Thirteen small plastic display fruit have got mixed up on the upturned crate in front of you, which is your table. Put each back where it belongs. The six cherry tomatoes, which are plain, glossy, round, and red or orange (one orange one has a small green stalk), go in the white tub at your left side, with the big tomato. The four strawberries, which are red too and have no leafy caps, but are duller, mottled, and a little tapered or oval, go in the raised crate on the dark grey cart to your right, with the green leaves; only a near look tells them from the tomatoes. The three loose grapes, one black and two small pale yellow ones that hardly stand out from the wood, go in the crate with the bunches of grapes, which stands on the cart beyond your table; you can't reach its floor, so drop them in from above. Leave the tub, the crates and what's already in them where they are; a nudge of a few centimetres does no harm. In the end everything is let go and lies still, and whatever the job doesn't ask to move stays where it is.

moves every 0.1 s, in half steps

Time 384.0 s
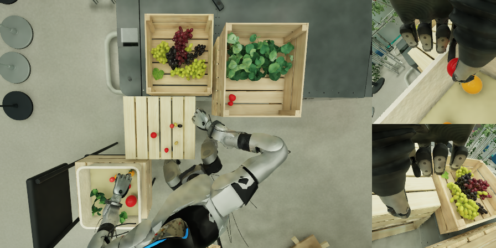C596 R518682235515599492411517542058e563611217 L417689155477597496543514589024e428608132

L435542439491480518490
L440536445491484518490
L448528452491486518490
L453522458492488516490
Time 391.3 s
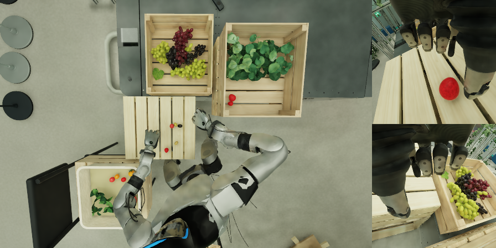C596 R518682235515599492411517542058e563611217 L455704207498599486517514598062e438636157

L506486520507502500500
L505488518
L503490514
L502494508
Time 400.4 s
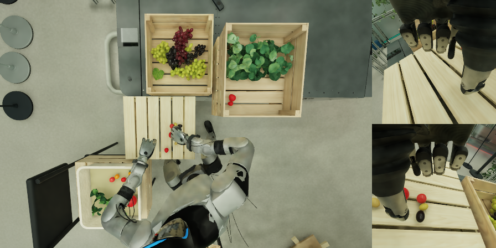C596 R489696215504600496401505515062e548634211 L449699196498600492535508593053e431627149

R460522462502484504500 L444458483499498502500
R460522462503484502500 L444460483
R474514474502490501500 L463472495
R477512476502490501500 L466474497500500500500
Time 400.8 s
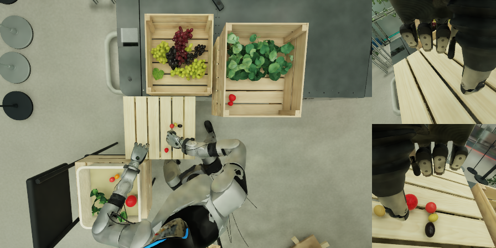C596 R484699210503600498401504509062e543638209 L441694192497599490536510593053e427621146

R476510475501490503500 L462474497
R472512473502490504500 L458472492
R481506478501492503500 L472482499
R485504483502492501500 L473482502503496502500
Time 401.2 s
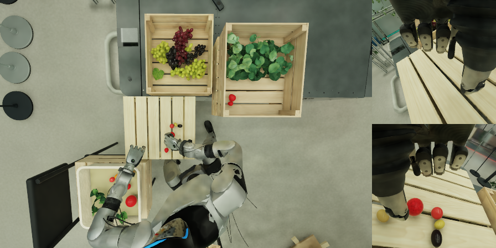C596 R480701207502600498400503506062e540640207 L437692189497599488537512592053e426617144

R484502485501492503500 L472480503
R485504483502494501500 L470478502502496504500
R483502482501494503500 L476480504
R485502483501494503500 L478482505
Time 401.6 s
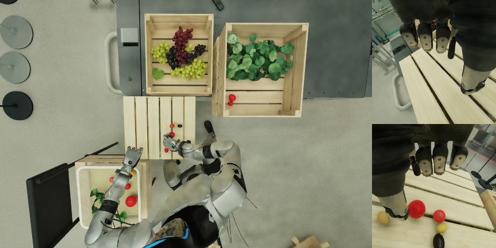C596 R479702205503600499400503504062e538641207 L434690187497599487537513592053e425615143

R485502486501494503500 L476482504
R484500485501494503500 L475480505502496504500
R484500485501494503500 L477482506
R489498488501494503500 L483486508
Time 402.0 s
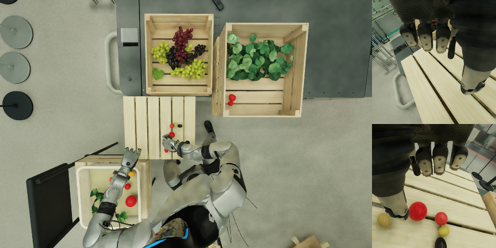C596 R477703204502600500400502503062e537641206 L432688187496599487537513592053e425613143

R492498490 L486490507
R492496490 L485490509
R494496491 L486490510
R494496491 L486490510
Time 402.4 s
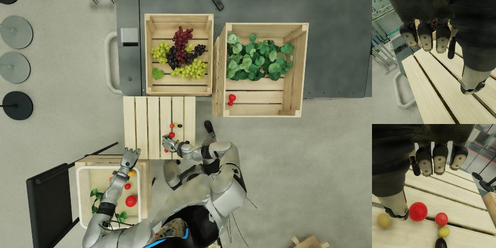C596 R477703204502600500400502502062e536641206 L431688187496599487536513592053e425613142

R492496490 L490492508
R494496494 L492496505
R496498495 L495498504
R496498495 L496500502
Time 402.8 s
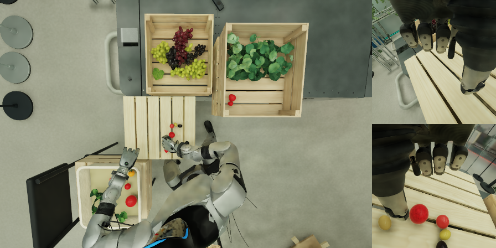C596 R477703203501600500400501501062e536641206 L431687188495599488535513593053e425612142

hold
hold
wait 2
R500518519
R501538539
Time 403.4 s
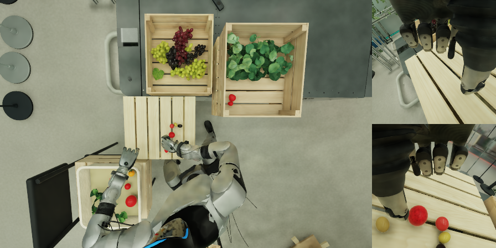C596 R476704205500600501400500499062e535642206 L430687188495599488535513593053e425612142

R505556544
R510564540
R511560524
R514556516498504496500
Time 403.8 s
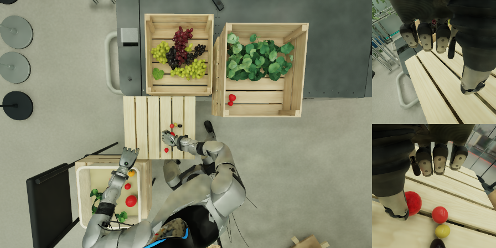C596 R475713209500600500400500499062e529643205 L430687188495599488535513593053e425612142

R512544510
R512534508
R513524509502504497500
R510516507
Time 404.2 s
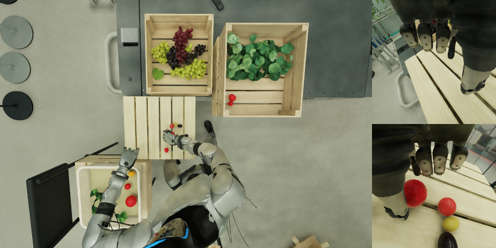C596 R476718209500600499400500499062e523644201 L430687188495599488535513593053e425612142

R509510508501504498481
R506504509501504498481
R506502506501504498492
R504502505
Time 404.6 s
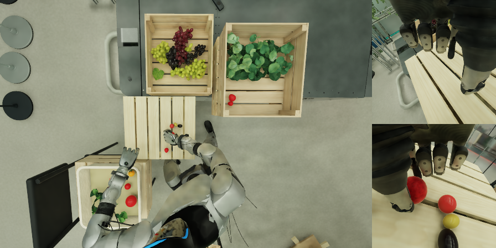C596 R476719209500600500400500499046e523644201 L430687188495599488535513593053e425612142

R504502505
R505502503
R502502501498500499460
R500500500500500500460
